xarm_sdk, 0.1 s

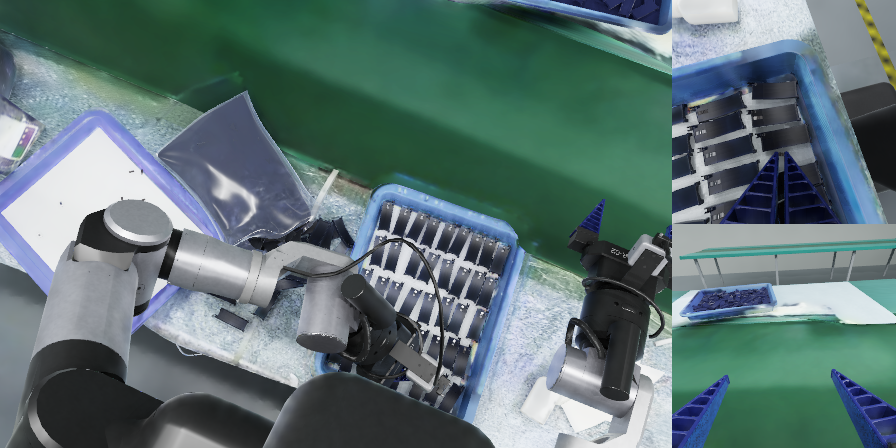R 543 -301 137, 97 -1 -24, -1 -100 -1, 103. L 205 -79 18, -14 -59 -80, -97 24 -1, 8. Camera 135 22 1155, 22 9 -97, 38 -93 0
right.set_servo_cartesian([543.1, -301.5, 136.7, -177.7, -75.9, -2.9])
right.set_gripper_position(850)
left.set_servo_cartesian([205.4, -78.9, 17.9, -179.6, -37.1, -104.0])
left.set_gripper_position(65)

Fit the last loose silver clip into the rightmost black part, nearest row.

right.set_servo_cartesian([543.2, -301.3, 137.0, -177.7, -75.9, -3.0])
left.set_servo_cartesian([209.7, -94.3, 33.4, -176.8, -37.4, -106.1])
left.set_gripper_position(22)
